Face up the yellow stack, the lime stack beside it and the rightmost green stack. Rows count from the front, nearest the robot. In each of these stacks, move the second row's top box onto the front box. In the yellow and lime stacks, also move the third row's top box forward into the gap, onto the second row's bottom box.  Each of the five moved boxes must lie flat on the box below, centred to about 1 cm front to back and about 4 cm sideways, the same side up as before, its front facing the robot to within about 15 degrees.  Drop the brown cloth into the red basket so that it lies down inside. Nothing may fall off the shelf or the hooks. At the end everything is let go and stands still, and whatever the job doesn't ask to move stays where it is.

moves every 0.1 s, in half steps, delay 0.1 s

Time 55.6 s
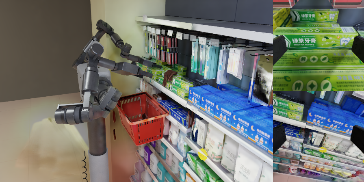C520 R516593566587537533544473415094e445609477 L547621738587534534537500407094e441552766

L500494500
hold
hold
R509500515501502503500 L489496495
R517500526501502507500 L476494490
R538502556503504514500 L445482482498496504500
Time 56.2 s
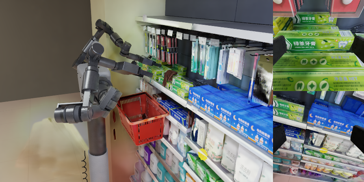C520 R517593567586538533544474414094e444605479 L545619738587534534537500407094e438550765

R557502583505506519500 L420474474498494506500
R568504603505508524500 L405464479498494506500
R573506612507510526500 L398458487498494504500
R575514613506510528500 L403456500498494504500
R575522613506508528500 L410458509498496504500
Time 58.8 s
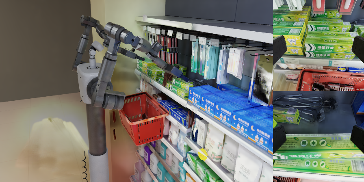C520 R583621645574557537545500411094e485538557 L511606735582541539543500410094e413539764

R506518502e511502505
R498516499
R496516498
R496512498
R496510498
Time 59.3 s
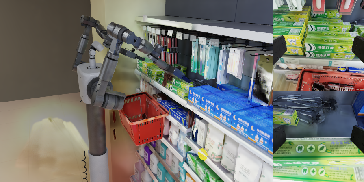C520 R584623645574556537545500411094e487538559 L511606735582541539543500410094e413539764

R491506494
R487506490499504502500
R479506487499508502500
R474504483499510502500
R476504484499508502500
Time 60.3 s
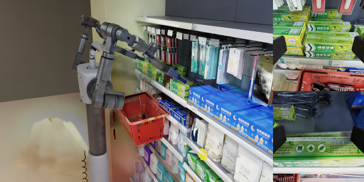C520 R578623641576558531538499407094e479536562 L511606735582541539543500410094e413539764

R500482500
R500494500
hold
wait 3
R486500503499500497500
R470500505
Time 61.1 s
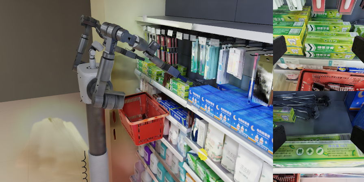C520 R578620640576558530537500407094e478536560 L511606735582541539543500410094e413539764

R438500514494498493500
R412500520491498490500
R408514545485498483500
R417530566480498479500
R432544582477496478500
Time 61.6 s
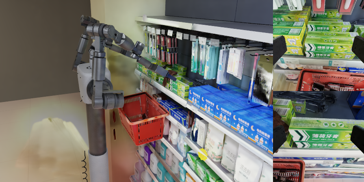C520 R557624650581552526538487408094e459535578 L511606735582541539543500410094e413539764

R445550588477496478500e451530648
R451552584479496478500e479536627
R452550580482498482500
R466536557486498488500
R479524537492498493500e574510536
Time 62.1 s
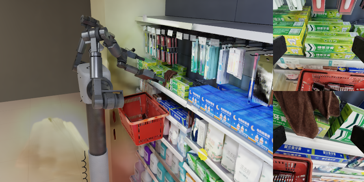C520 R545634669589541521536466413094e450541607 L511606735582541539543500410094e413539764

R491512516e552504515
R498506506
hold
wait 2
R510500502507504492495
R521500506516508483495
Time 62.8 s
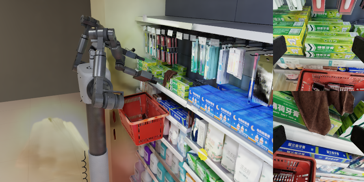C520 R544636672590538520534465413093e462544613 L511606735582541539543500410094e413539764

R529508509518510477493e651548563
R532510511521512476493e681574571
R530516512513506488493
R525518512503500499493
R522510509500500500493e562526501
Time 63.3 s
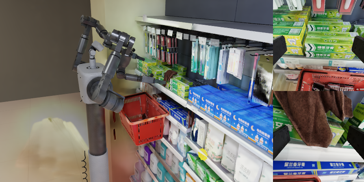C520 R551637675596521517523473406082e489555625 L511606735582541539543500410094e413539764

R519508508500500500493e572530499
R511510505500500500494
R504504502
hold
hold
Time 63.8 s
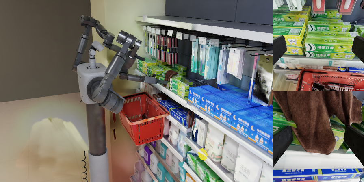C520 R555638676596520517522473406073e498558624 L511606735582541539543500410094e413539764

hold
R500500500500500500495
R500500500500500500495
R500500500500500500493
R500500500500500500493
R500500500500500500493
R500500500500500500493
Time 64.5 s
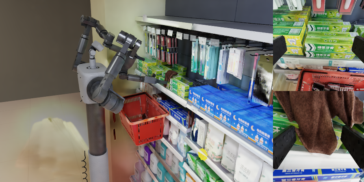C520 R555638676596520517522473406063e498558624 L511606735582541539543500410094e413539764

R500498500500500500493
R500500500500500500493
R500500500500500500493
R500500500500500500493
R500500500500500500493
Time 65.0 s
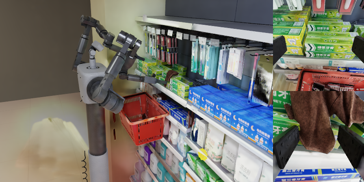C520 R555638676596520517522473406053e498558624 L511606735582541539543500410094e413539764

R500500500500500500493
R500500500500500500493
R500500500500500500495
R500500500500500500495
R500500500500500500506
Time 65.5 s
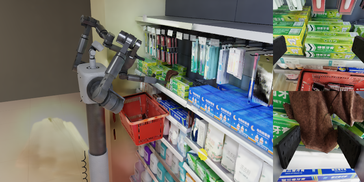C520 R555638676596520517522473406050e498558624 L511606735582541539543500410094e413539764

hold
hold
hold
R498484499498500504500
R497470497498500506500
R490446492499502508500e521474437
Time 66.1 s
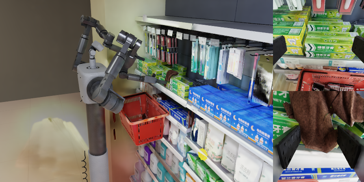C520 R554637676596522517523472407050e499557621 L511606735582541539543500410094e413539764

R485430490497500512500e522468420
R466436482497498523500
R446450480495496533500
R419464476495492543500
R397474471496490552500
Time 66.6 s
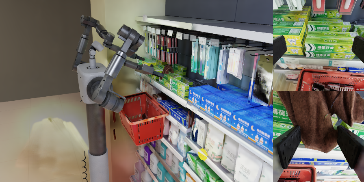C520 R542623671587546518533473410050e503548599 L511606735582541539543500410094e413539764

R395486471495490554500
R402496475495490554500
R414526484494488547500e529510460
R422554494494486541500e534516481
R447592509495484528500
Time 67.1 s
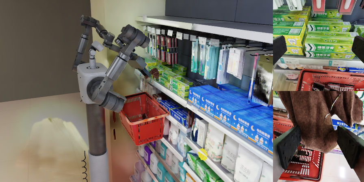C520 R517626666556580522552487415050e510549584 L511606735582541539543500410094e413539764

R468622520496480516500
R481634525495480511500
R488634525495482511500e532534548
R488634525495482511500e528534553
R489634526496482509500
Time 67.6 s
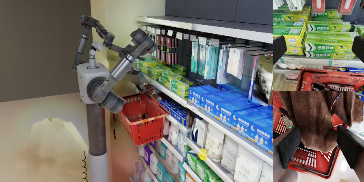C520 R512656672542586528566492425049e520557592 L511606735582541539543500410094e413539764

R489634526495482511500
R488634525495482511500
R487634527497482512500e534566566
R485636526497482512500e530572564
R488624523496484509500
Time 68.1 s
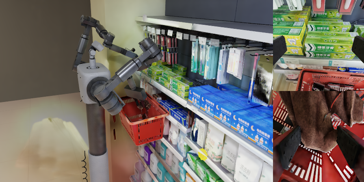C520 R509691679529591531578497437049e530573608 L511606735582541539543500410094e413539764

R487614521496484509500
R490580515498488506500
R493550508498494504506
R497522503
R499506502499498502506e509514499
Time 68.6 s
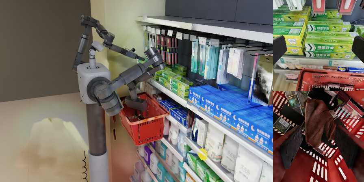C520 R507712684521593532584500445045e536589618 L511606735582541539543500410094e413539764

Re506508496
R501500498500500500506
hold
R500500500500502500506
hold
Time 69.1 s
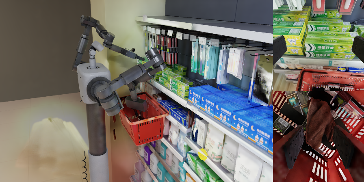C520 R507713684520593531584500445039e537590618 L511606735582541539543500410094e413539764

R500500500500500500506
hold
R500500500500500500506
hold
R500500500500500500506
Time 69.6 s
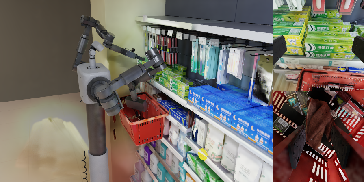C520 R507713684520593531584500445034e537590618 L511606735582541539543500410094e413539764

hold
R500500500500500500506
hold
hold
hold
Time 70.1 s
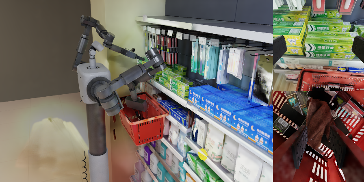C520 R507713684520593531584500445030e537590617 L511606735582541539543500410094e413539764

R498488499500500500514
R499474497
R498444495500500500507
R500418494
R500398494500500500517
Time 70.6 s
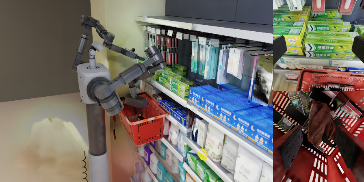C520 R506705683519593531584501446045e536585613 L511606735582541539543500410094e413539764

R499390491500500500517
R501396492503502499518
R500404494503502499513
R500432496500500500508
R501458498500502500505e483472478
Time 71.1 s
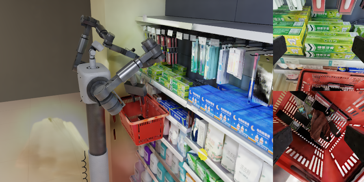C520 R506678681520593532584500446077e532571600 L511606735582541539543500410094e413539764

R501482498e484480491
R500494500
hold
hold
hold
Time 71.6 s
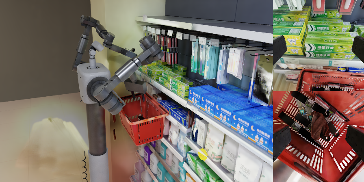C520 R506676681520593532584500445079e530568598 L511606735582541539543500410094e413539764

hold
hold
hold
hold
hold
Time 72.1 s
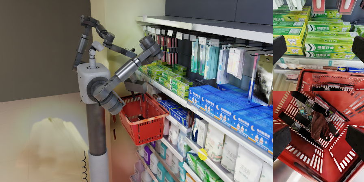C520 R506676681520593532584500445079e530568598 L511606735582541539543500410094e413539764

hold
hold
hold
hold
hold
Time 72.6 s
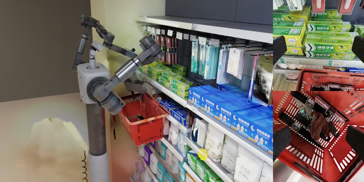C520 R506676681520593532584500445079e530568598 L511606735582541539543500410094e413539764

done
